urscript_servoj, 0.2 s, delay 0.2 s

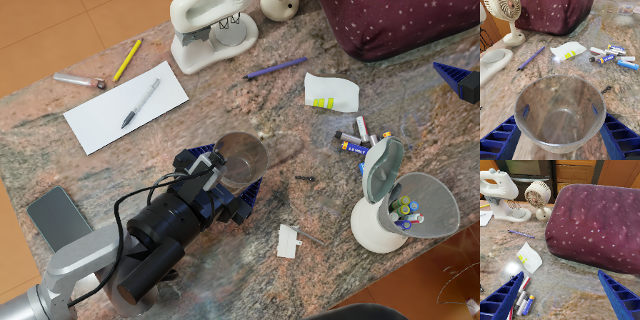R joints 6 -71 -33 -109 -93 63 -106, 434 -412 218, 74 31 -60, 38 -92 -2, 103. L joints -45 54 -65 -120 11 27 44, 386 -48 70, 50 -76 -42, -84 -54 -1, 88. Camera 180 7 886, 25 -7 -97, -26 -96 0
servoj([0.0974, -1.2478, -0.5840, -1.8953, -1.6176, 1.1033, -1.8581]) # right
rq_move(0) # right
servoj([-0.7911, 0.9408, -1.1327, -2.0997, 0.2003, 0.4662, 0.7713]) # left
rq_move(39) # left

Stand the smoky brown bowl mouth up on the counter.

servoj([-0.5205, 0.8802, -0.9880, -2.0125, -0.0267, 0.2180, 0.7732]) # left
rq_move(65) # left
